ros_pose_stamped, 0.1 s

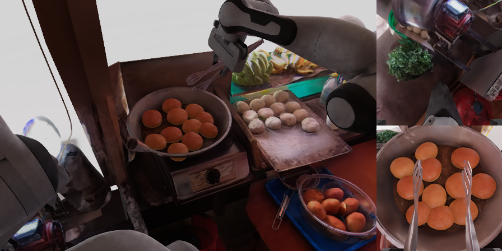R 674 -15 378, -6 32 -95, 99 17 -1, 54. L 154 512 408, 0 -1 -100, 75 -66 0, 78. Camera -242 279 983, 72 -15 -67, -20 -98 0
right_pose: {position: {x: 0.6743, y: -0.0146, z: 0.3776}, orientation: {x: -0.637, y: -0.754, z: -0.102, w: 0.127}}
right_gripper: {position: 0.0537}
left_pose: {position: {x: 0.1541, y: 0.5120, z: 0.4076}, orientation: {x: 0.911, y: 0.413, z: -0.001, w: 0.003}}
left_gripper: {position: 0.0780}

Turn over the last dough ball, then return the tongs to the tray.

right_pose: {position: {x: 0.6745, y: -0.0101, z: 0.3840}, orientation: {x: -0.635, y: -0.753, z: -0.112, w: 0.132}}
right_gripper: {position: 0.0529}
left_pose: {position: {x: 0.1541, y: 0.5121, z: 0.4076}, orientation: {x: 0.911, y: 0.413, z: -0.001, w: 0.003}}
